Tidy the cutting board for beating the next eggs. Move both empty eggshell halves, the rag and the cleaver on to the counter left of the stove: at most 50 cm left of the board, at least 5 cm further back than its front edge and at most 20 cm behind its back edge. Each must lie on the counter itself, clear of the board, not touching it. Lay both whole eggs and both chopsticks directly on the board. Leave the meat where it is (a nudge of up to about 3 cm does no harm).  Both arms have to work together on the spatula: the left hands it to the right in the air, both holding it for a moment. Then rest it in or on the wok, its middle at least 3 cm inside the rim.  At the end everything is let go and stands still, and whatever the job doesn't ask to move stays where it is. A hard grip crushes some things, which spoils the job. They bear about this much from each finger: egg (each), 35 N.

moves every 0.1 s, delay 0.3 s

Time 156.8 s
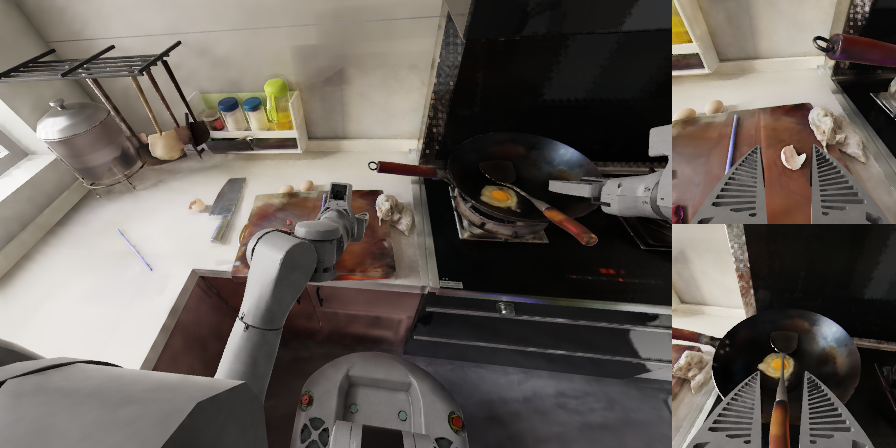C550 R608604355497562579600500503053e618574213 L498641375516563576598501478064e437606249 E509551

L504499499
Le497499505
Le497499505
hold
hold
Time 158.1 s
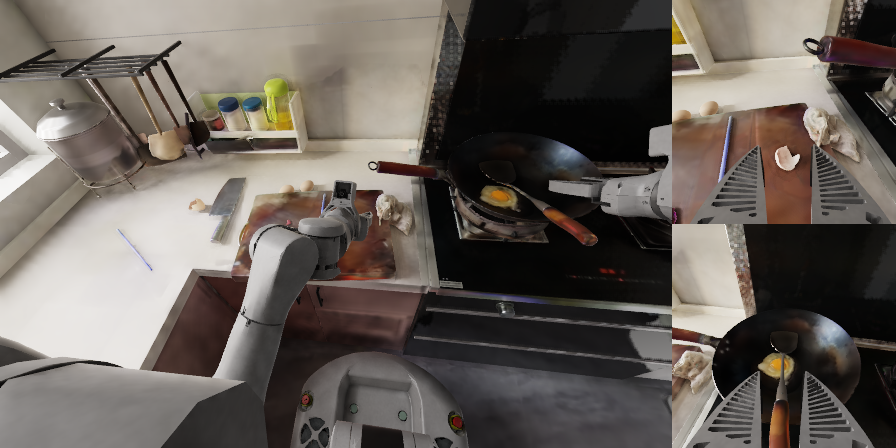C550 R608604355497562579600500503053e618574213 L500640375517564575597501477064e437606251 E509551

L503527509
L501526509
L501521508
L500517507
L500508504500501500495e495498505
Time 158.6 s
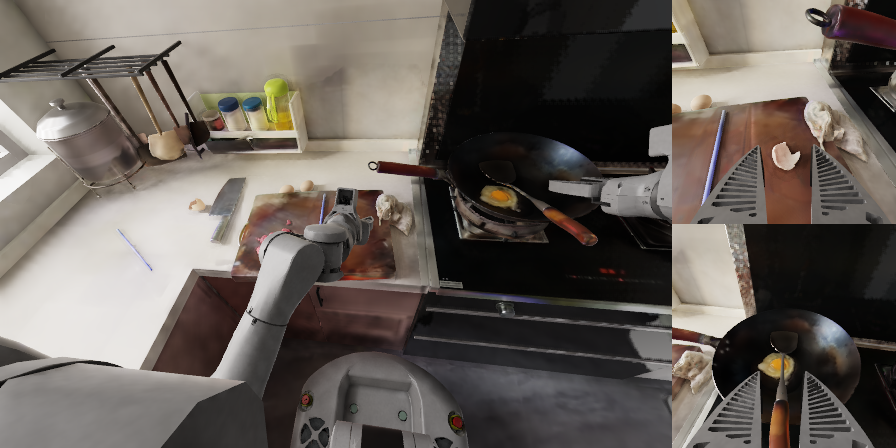C550 R608604355497562579600500503053e618574213 L501649377518564575597500477064e435605252 E509551

L500502501500501500495e496499504
L500499501500500500495
L500499501500500500495
L501499500500500500495
L501500499500500500495
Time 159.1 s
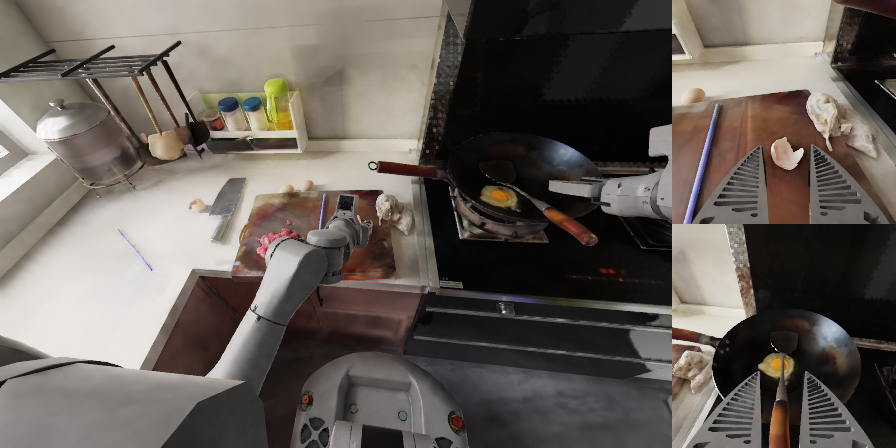C550 R608604355497562579600500503053e618574213 L501654379518564574597500476058e433605253 E509551

L501500499500500500495
L501500499500500500495
L500500499500500500495
L500500500500500500495
L500500500500500500495
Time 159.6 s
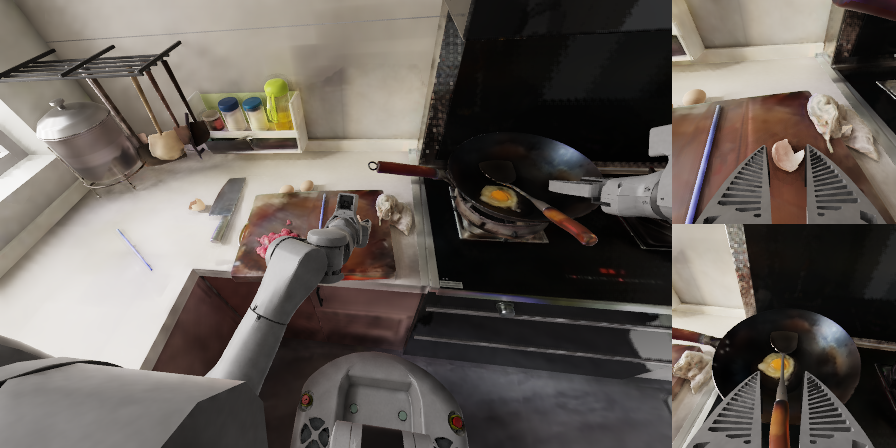C550 R608604355497562579600500503053e618574213 L501654380518564575597500476047e433605254 E509551

L500500500500500500495
L500500500500500500495
L500500500500500500495
L500500500500500500495
L500489499500500500508
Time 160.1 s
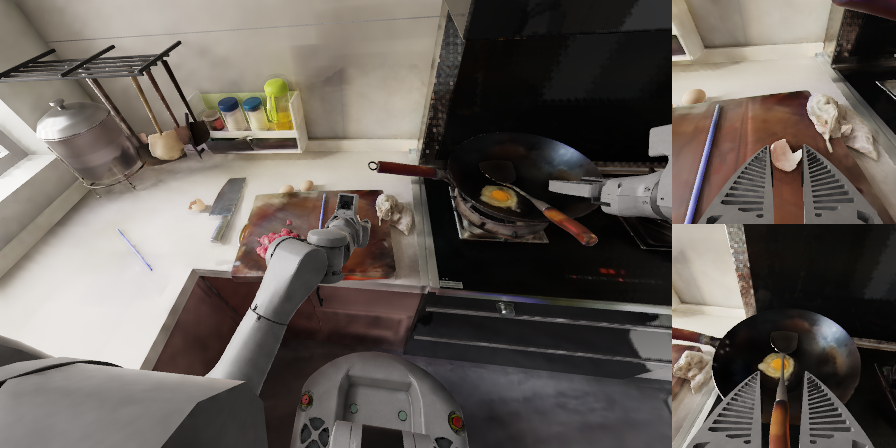C550 R608604355497562579600500503053e618574213 L502654379518564575597500476040e433605254 E509551

L499478498
L499465498
L500459498
L501473500
L501489501
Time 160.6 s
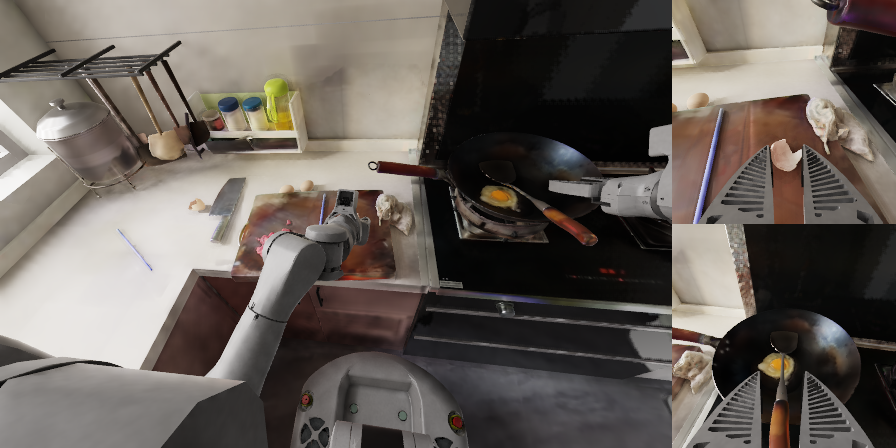C550 R608604355497562579600500503053e618574213 L501651379518564574597501476039e434605254 E509551

hold
hold
hold
hold
hold
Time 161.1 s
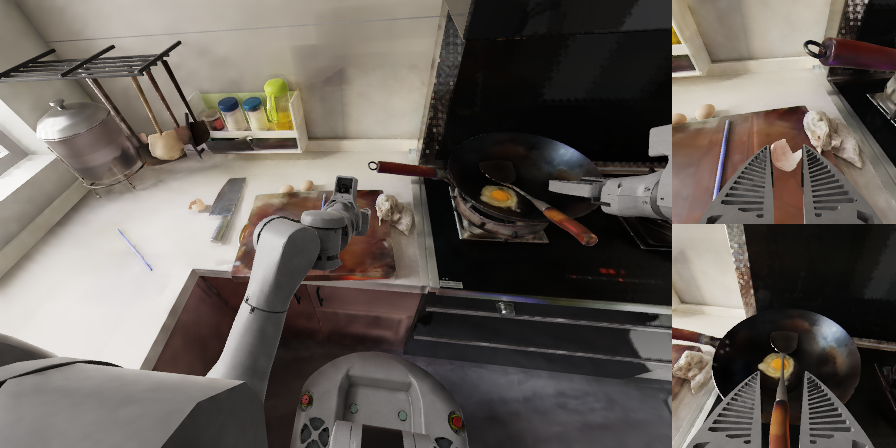C550 R608604355497562579600500503053e618574213 L501641378518564574597500476039e437605255 E509551

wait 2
L487501502500498500500
L473501504500497500500
L467503503500497500500
L467504502500497500500
L467503502500497500500
L467502503500496500500e480495496
L467502504500496500500e479494497
L463503505500496501500
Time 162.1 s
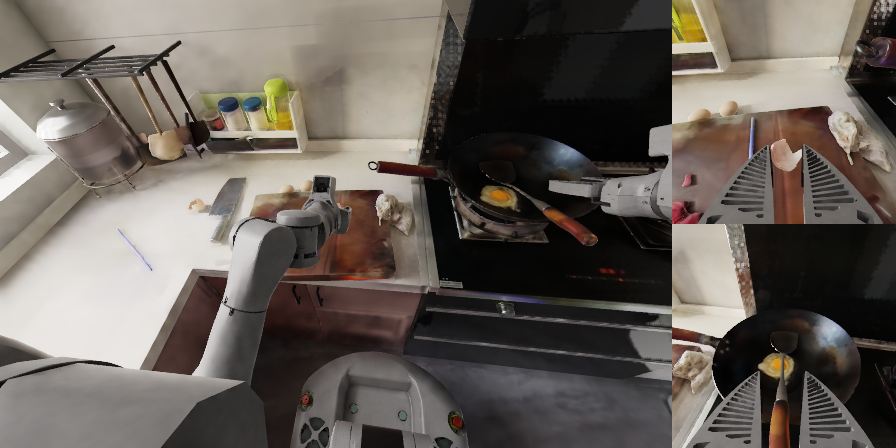C550 R608604355497562579600500503054e618574213 L487641381514564575598500482039e432604252 E509551

L464504504500497501500
L466504503500497500500
L466504503500496500500
L466505503499496500500
L467505503499497500500e480491497
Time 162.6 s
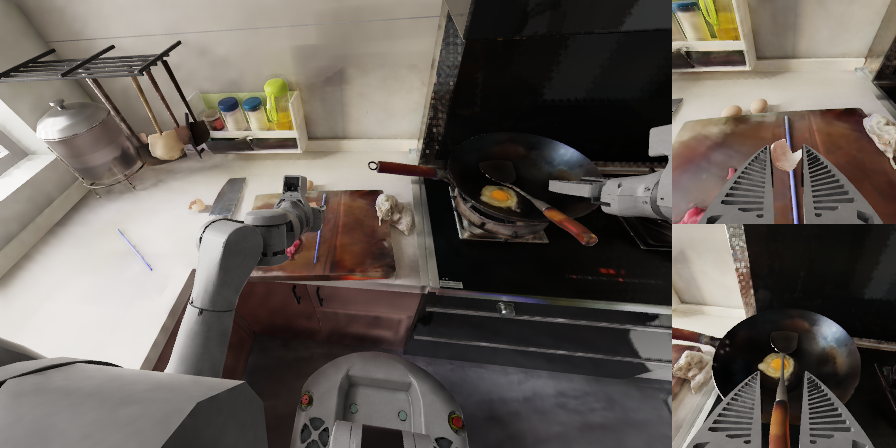C550 R608604355497562579600500503054e618574213 L470641383509564577599500488039e423602250 E509551

L466505503500497501500e477490497
L462504504500496502500
L464504504500496500500
L466504504500496500500
L466505503499496500500
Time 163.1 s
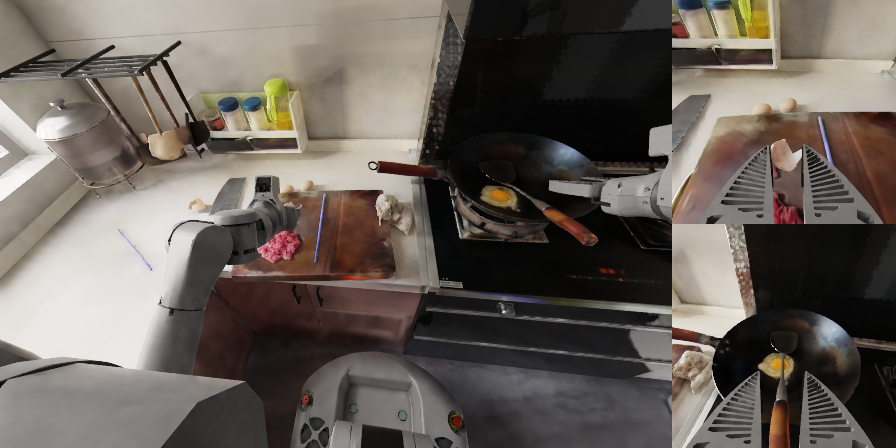C550 R608604355497562579600500503054e618574213 L452642386504564577600500495039e416599248 E509551

L466505504499497500500e481489499
L465504504500497500500e479487498
L461503504500496501500
L464504503499496501500
L466504504500496500500
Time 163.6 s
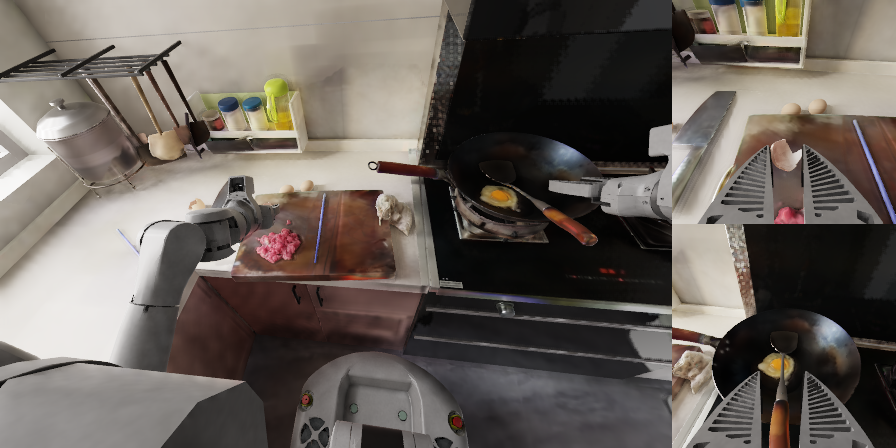C550 R608604354497562579600500503054e618574213 L435643388499564577600500502039e410596246 E509551

L466503505500496500500
L464503505500496500500
L464503505500497500500e486489501
L464502505500497500500e486489501
L463503504500496501500
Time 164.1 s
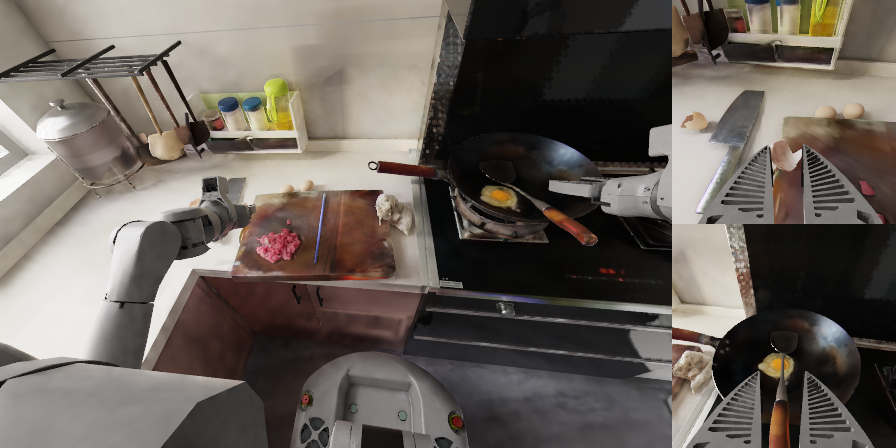C550 R608604354497562579600500503054e618574213 L419644390493564577600500508039e405592245 E509551

L465503504500496501500
L464502505500496500500
L462501506500496501500
L462501506500496501500
L462501506500496501500
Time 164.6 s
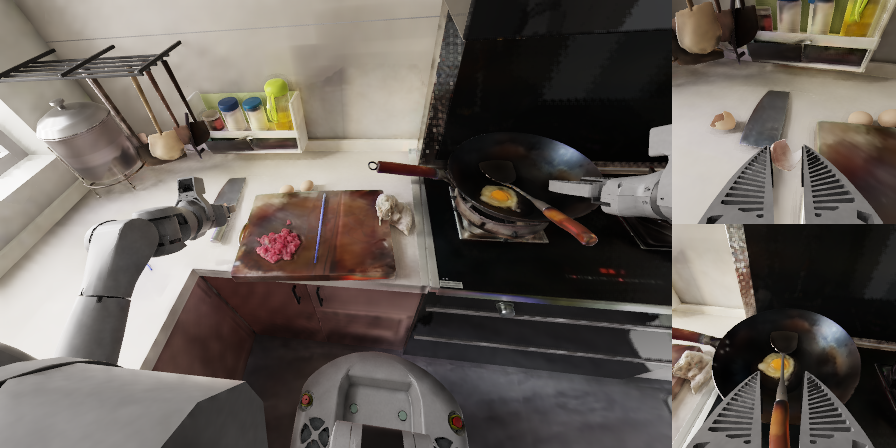C550 R608604354497562579600500503054e618574213 L400645392489564576599500515039e400588246 E509551

L461501506500496501500
L462501506501497501500
L462502506501497501500
L462505505500496501500
L462506505500496501500
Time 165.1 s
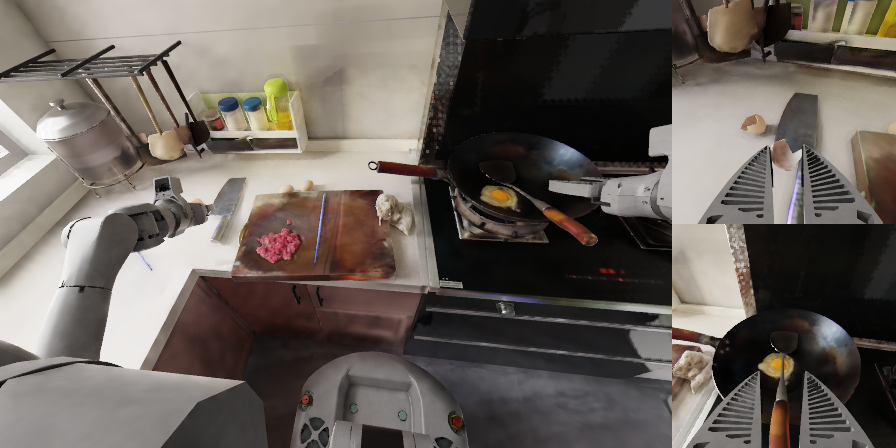C550 R608604354497562579600500503054e618574213 L383646395484564575598500521039e396585249 E509551

L463509505500495501500
L465512505500495501500
L479508504501497500500
L486510503
L488515502
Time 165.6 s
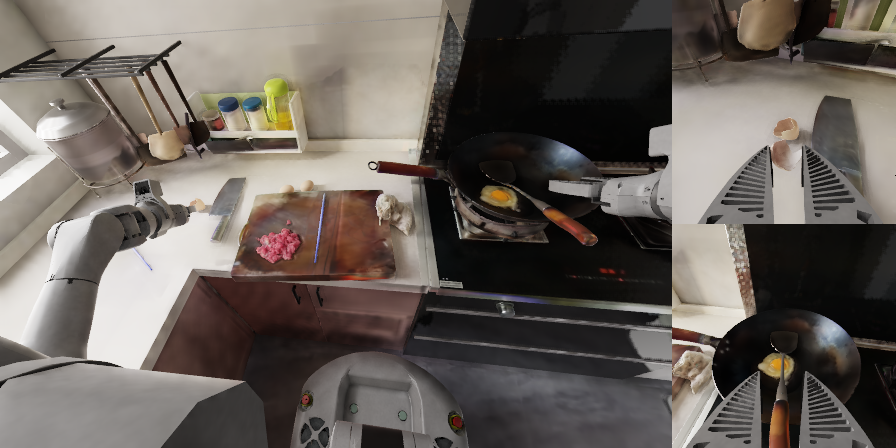C550 R608604354497562579600500503054e618574213 L365650397478564573596500528039e394582252 E509551

L488516501
L490511501
L494509501
L496509501
L497508501
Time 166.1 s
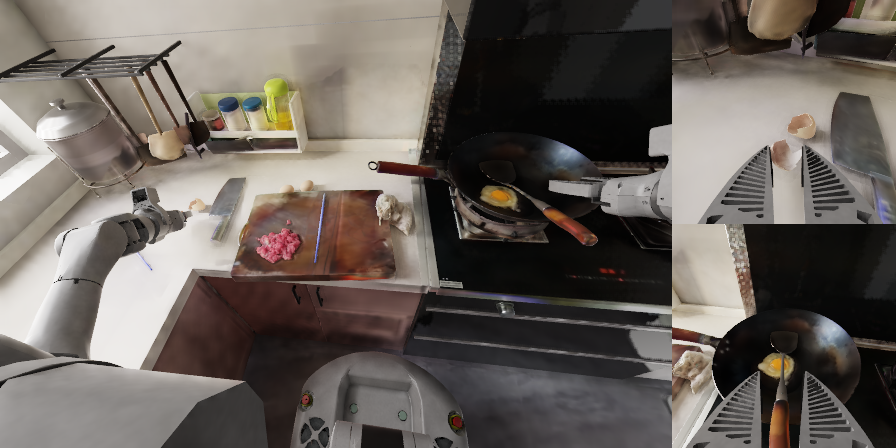C550 R608604354497562579600500503054e618574213 L360656398478564574595499530039e394581255 E509551

L498507500
L498506500
L499507500
L498507500
L499506500
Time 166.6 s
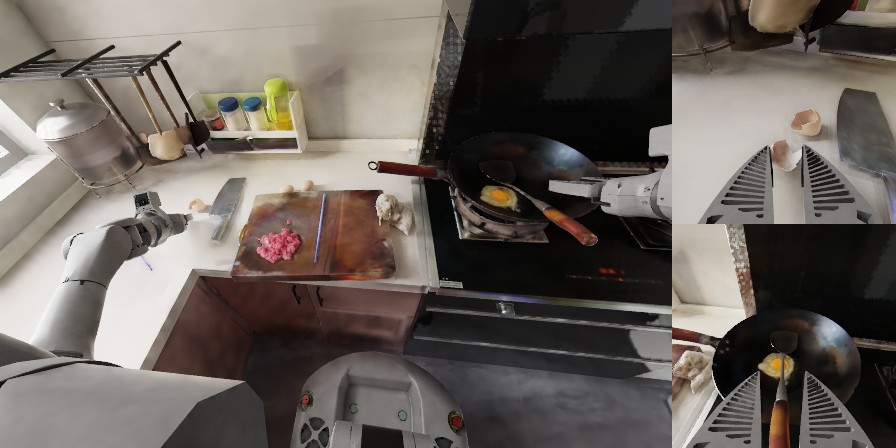C550 R608604354497562579600500503054e618574213 L358660399477564574595499530039e394581256 E509551

L499503500499499501518
L499501500499500501518
L500501499500500501511
hold
hold
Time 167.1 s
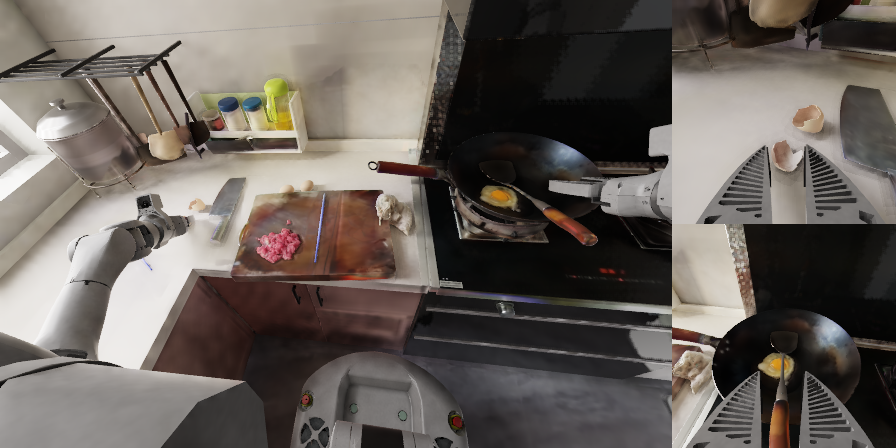C550 R608604354497562579600500503054e618574213 L358662399476564573595500531050e395582257 E509551

hold
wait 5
L500480493
L500459485
L492462481500497500500
L484476480500494500500
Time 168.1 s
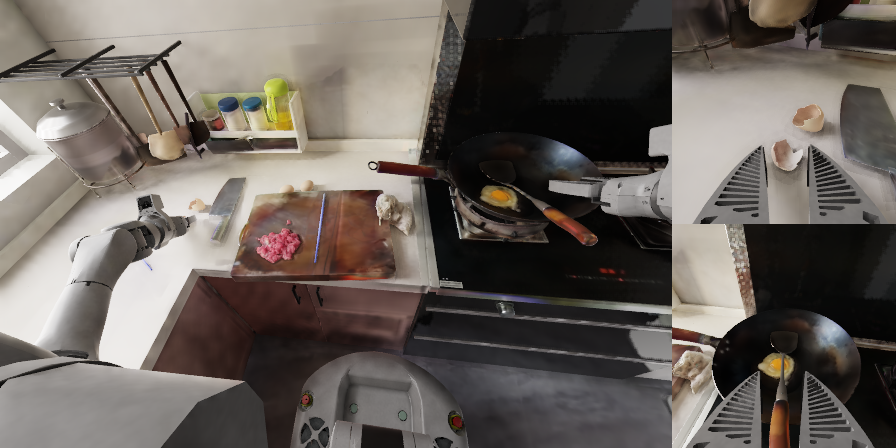C550 R608604354497562579600500503054e618574213 L358661398476563573595501531055e395582256 E509551

L478489483501490500495
L475496485501489500495
L473500487501489500495
L472500490502489500495
L470501490502489500495
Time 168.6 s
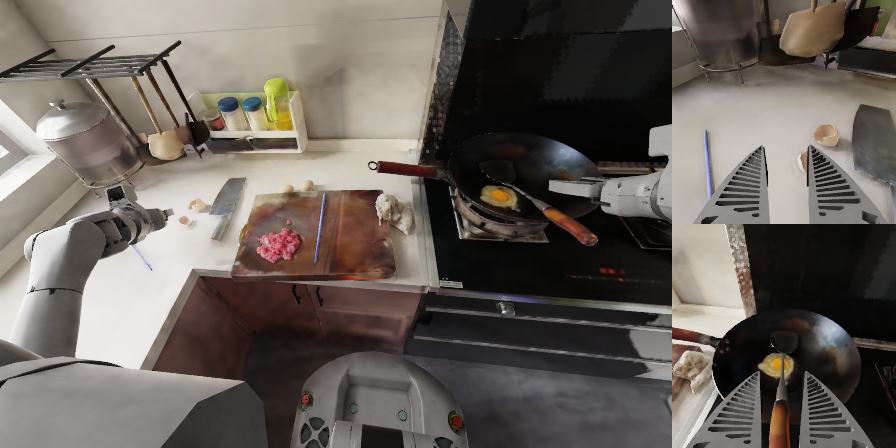C550 R608604354497562579600500503054e618574213 L349647390467562571591502541052e394582248 E509551

L468501489502489500495
L468503489502489500495
L469507488502489501495
L481505493501493500495
L485508494501493500495
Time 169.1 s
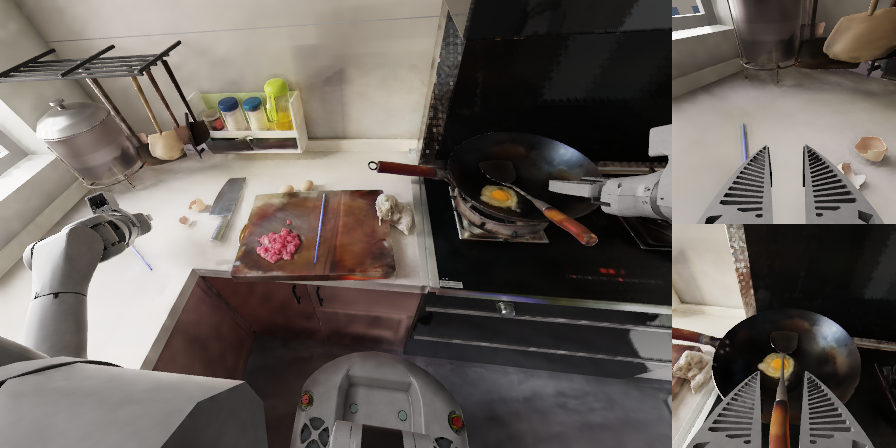C550 R608604354497562579600500503054e618574213 L334647385453559565582501558042e397585249 E509551

L484510493502492500495
L485512493502492500500
L492508497501495500500
L495508498500497500495
L494508498500497500495
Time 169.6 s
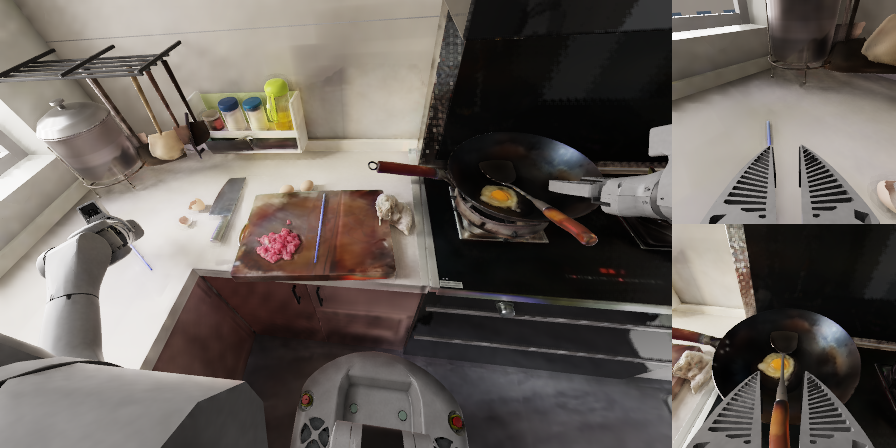C550 R608604354497562579600500503054e618574213 L324651380443557559573501569032e400588251 E509551

L494509497501496500500
L496507498501496500500
L497507498
L497506499500498500500
L497506499500498500500
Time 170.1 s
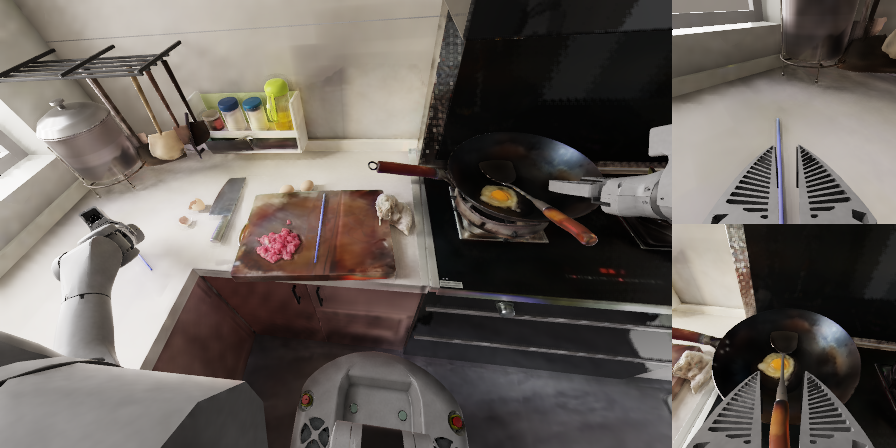C550 R608604354497562579600500503054e618574213 L320654379439556556568501573025e402589253 E509551

L497505499501498499500
L497505498501498499500
L498503499
hold
hold
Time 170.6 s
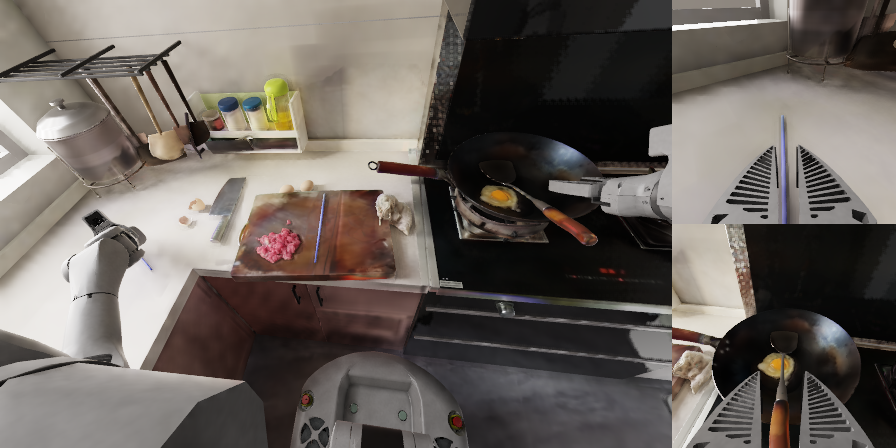C550 R608604354497562579600500503054e618574213 L319657378437556554566501575025e403590254 E509551

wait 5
L500502499
L500505499
L501506498
L502507499
L502507499
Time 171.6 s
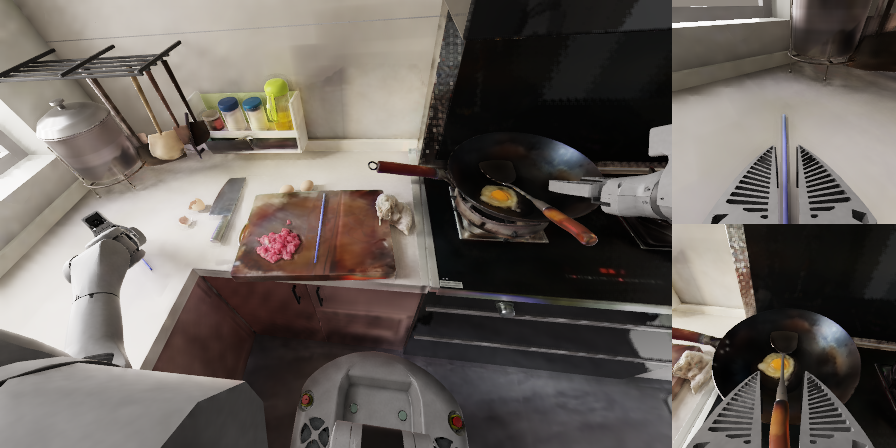C550 R608604354497562579600500503054e618574213 L318658378437556554565500576025e403590254 E509551

L502508498
L502507499499500501500
L502508498
L502507499
L502506499
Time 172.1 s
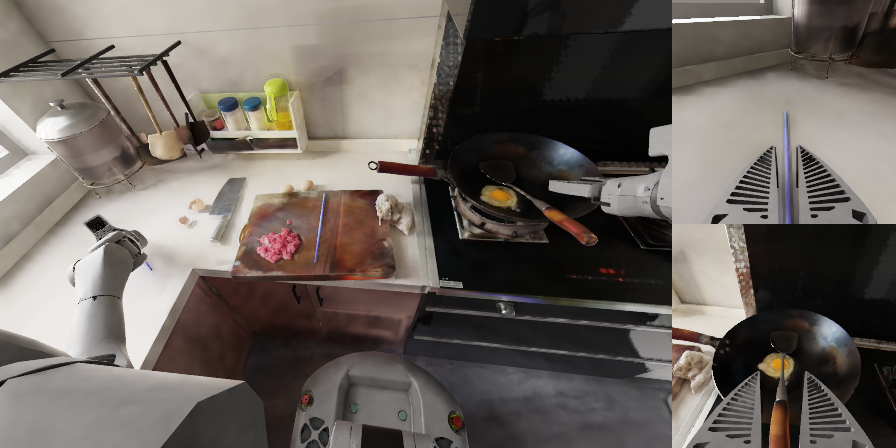C550 R608604354497562579600500503054e618574213 L318660377436556554564500576025e404591254 E509551

L503506499
L504506499
L504505499
L504506498
L504506498
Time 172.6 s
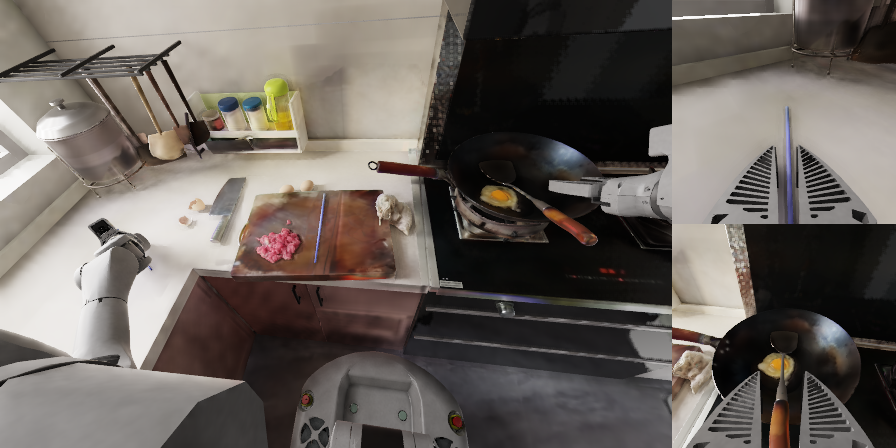C550 R608604354497562579600500503054e618574213 L318663376436555553564501577025e404591255 E509551

L504505498
L504505498
L504506498
L504505499
L505507498
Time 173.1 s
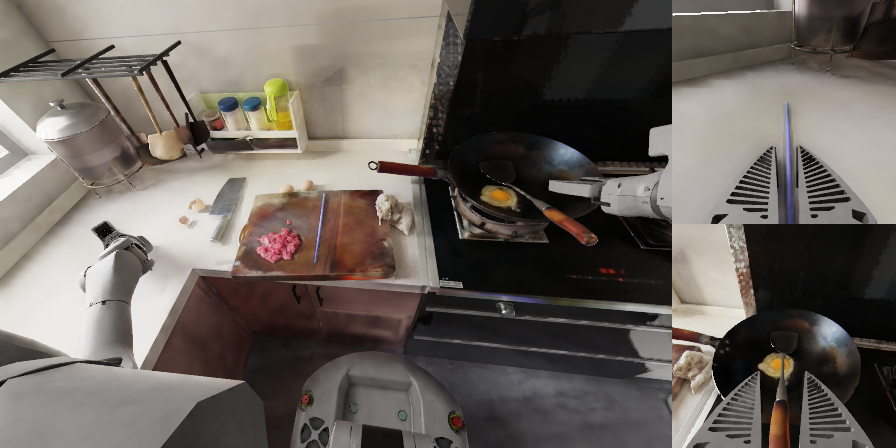C550 R608604354497562579600500503054e618574213 L319664376436555553564501577025e405592254 E509551

L500500500500500500500
hold
hold
hold
L502502499
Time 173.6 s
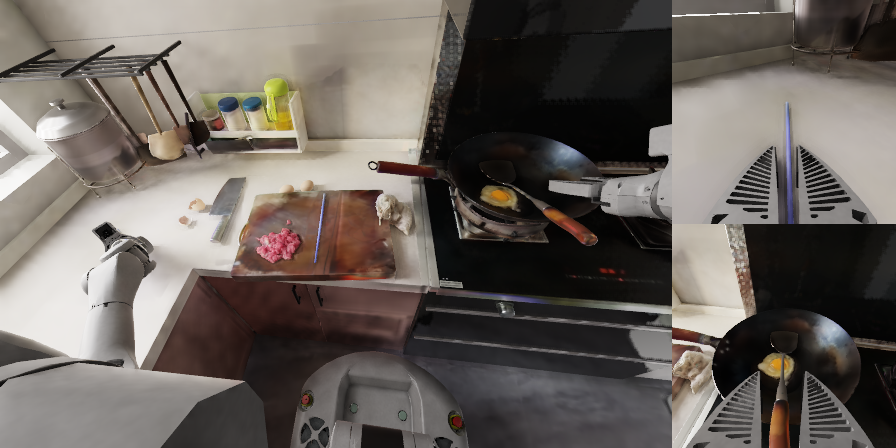C550 R608604354497562579600500503054e618574213 L319664376435555553564501577025e405592254 E509551

L502503499
L502503499500500500475
L502503499500500500475
L501502499500500500493
L501502499
L501502499
L501502499
L502488499
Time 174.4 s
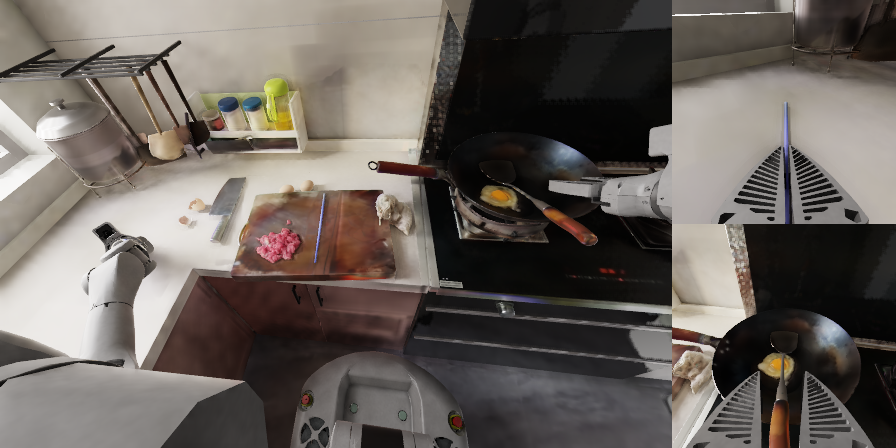C550 R608604354497562579600500503054e618574213 L319664376435554553564500577004e405592254 E509551

L502474498
L502456500
L503448500
L501465501
L501486502
L500497501
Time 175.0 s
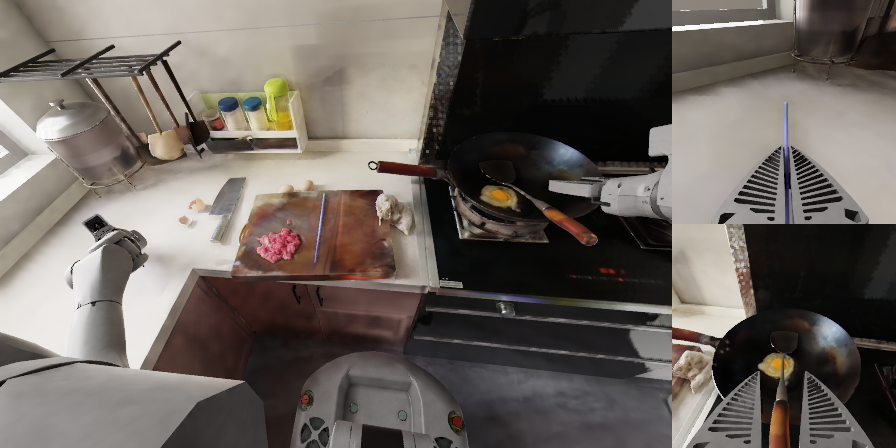C550 R608604354497562579600500503054e618574213 L320654374435555553563501577004e405592251 E509551

L500496502
L500496501
L500496501
L499497501
hold
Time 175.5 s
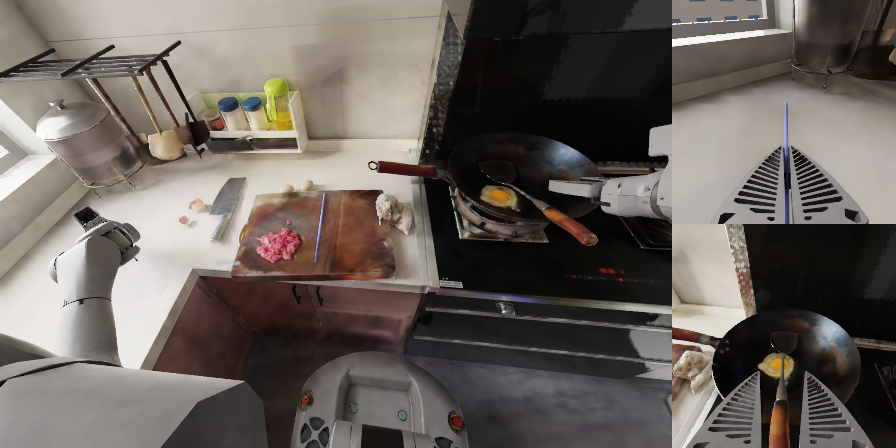C550 R608604354497562579600500503054e618574213 L321649374435555553564501577004e404592249 E509551

hold
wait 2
L512494501
L524488501500501500497
L534490502500505500497
L537495502499507500497
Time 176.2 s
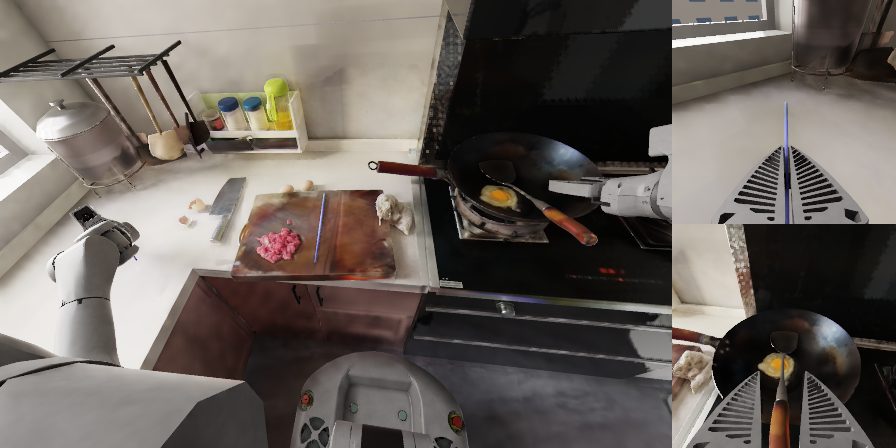C550 R608604354497562579600500503054e618574213 L321647374435554553564501577004e404592249 E509551

L537499501499507499497
L538500501500507499497
L538501501500506500497
L538502500499505500497
L537502501499505500497
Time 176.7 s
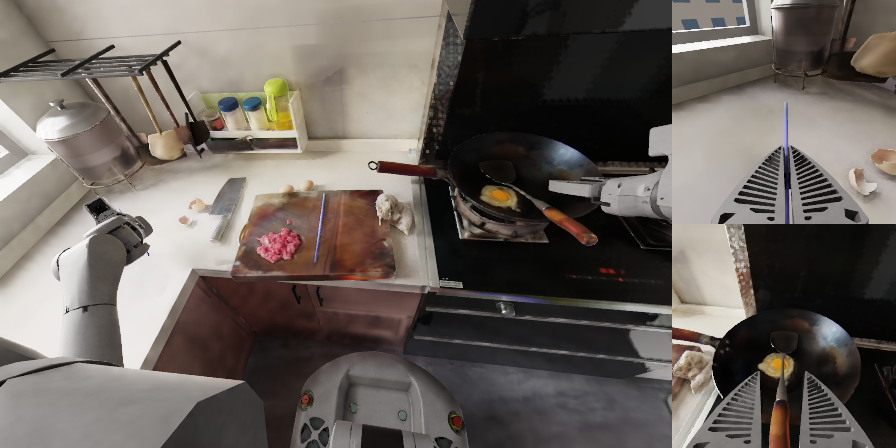C550 R608604354497562579600500503054e618574213 L337642376440554559570500571004e407594244 E509551

L537502501500505500497
L537502501500505499497
L536502500500505500497
L536502501500506500497
L535502501499506500497
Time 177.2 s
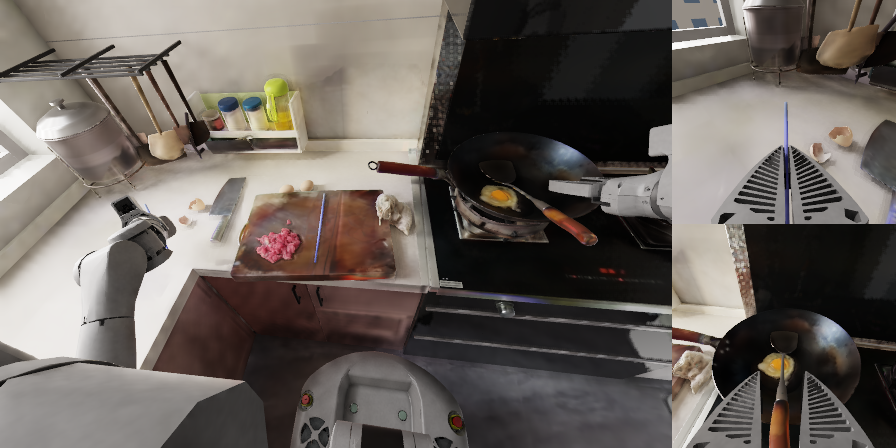C550 R608604354497562579600500503054e618574213 L355642377446555564576501565004e411596239 E509551

L535500501500506500497
L536501501500507500497
L535501500500507500497
L534500501500506501497e507503494
L535500501500506501497e508503496
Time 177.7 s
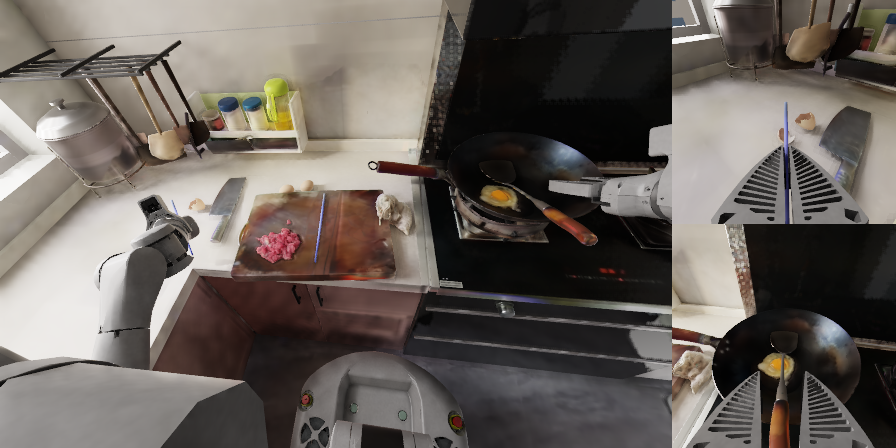C550 R608604354497562579600500503054e618574213 L373642378453555569583500556004e413597235 E509551

L536501501500506500497
L535501501499506500497
L535501501499507500497
L535500502500507500497
L535500502500506500497
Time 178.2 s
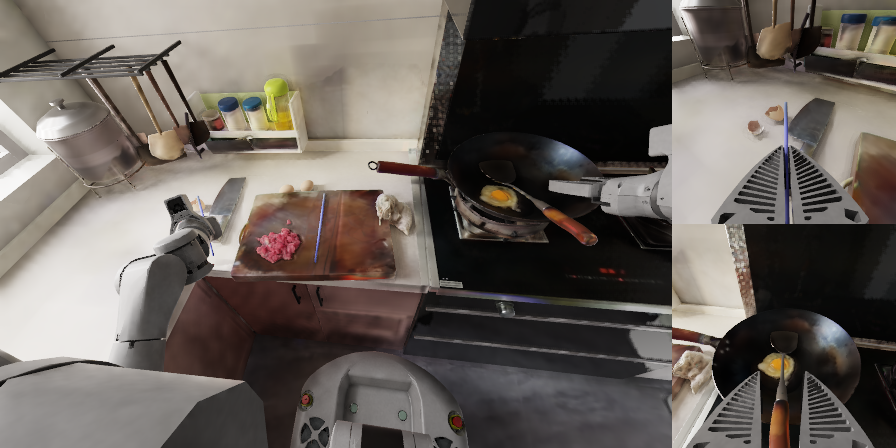C550 R608604354497562579600500503054e618574213 L391642379461555574589500546004e415597233 E509551

L534499502500506500497
L534499501500506501497
L534500501500506501497
L534500502500506501497
L533499502500506501497
